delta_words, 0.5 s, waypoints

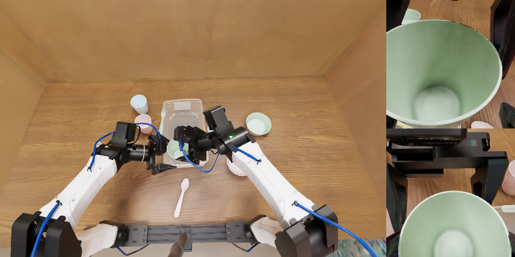R -52 601 207, -80 59 1, 2 1 100, 76. L -80 640 194, 91 41 4, 8 -8 -99, 86. Camera 814, -1 90 43, 100 1 0

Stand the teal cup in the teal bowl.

R right 94 up 8 away 23 tipaway 1 cw 10 tipleft 1 close 40 L left 93 up 14 away 52 tipnear 4 ccw 26 tipleft 10 open 1
